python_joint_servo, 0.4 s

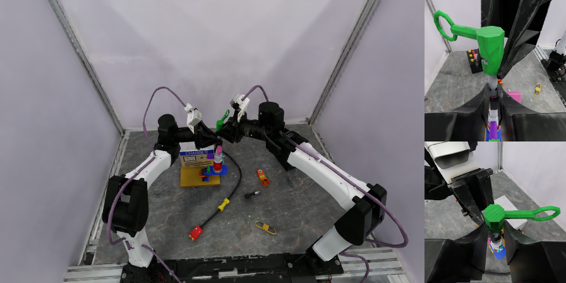R joints 31 93 91 -9 -27 -4, 386 18 369, 50 85 -16, 86 -51 -2, 24. L joints -16 104 77 38 74 -11, 389 26 321, -2 -100 7, -100 2 0, 12. Camera -123 67 893, 65 -2 -76, -5 -100 -2
right.servo_j([0.539, 1.625, 1.586, -0.157, -0.465, -0.075])
right.gripper.move(0.024)
left.servo_j([-0.272, 1.812, 1.352, 0.655, 1.300, -0.193])
left.gripper.move(0.012)

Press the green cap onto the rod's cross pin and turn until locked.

right.servo_j([0.541, 1.616, 1.576, -0.128, -0.461, -0.078])
right.gripper.move(0.000)
left.gripper.move(0.000)
